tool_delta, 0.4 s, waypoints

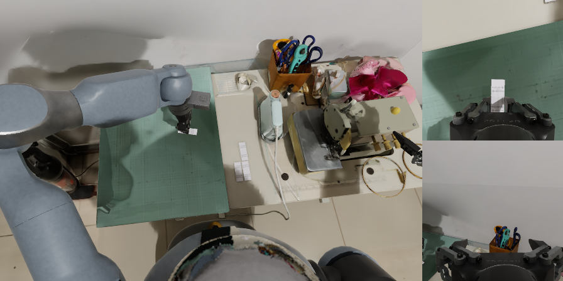R 443 510 234, -47 26 84, 88 2 48, 103. L -86 851 354, 3 100 -1, -13 -1 -99, 23. Camera 893, 0 94 35, 100 0 0

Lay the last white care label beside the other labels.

L503502500501501501499
